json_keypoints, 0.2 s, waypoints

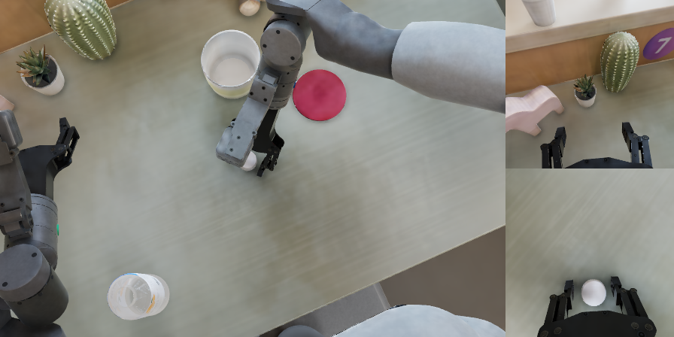R 357 -29 18, -40 43 -81, 74 67 -1, 47. L 473 226 203, 82 -13 -56, -16 -99 0, 72. Camera 173 40 1038, 16 -7 -98, -40 -92 0
{"right": {"points": [405.1, -80.9, 115.0, 332.6, -52.0, 17.8, 382.4, -6.9, 17.3]}, "left": {"points": [374.8, 241.5, 270.4, 465.6, 180.5, 202.9, 480.1, 271.7, 203.2]}}

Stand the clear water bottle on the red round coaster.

{"right": {"points": [394.7, -69.5, 128.6, 331.7, -51.5, 22.6, 381.1, -5.4, 22.6]}}
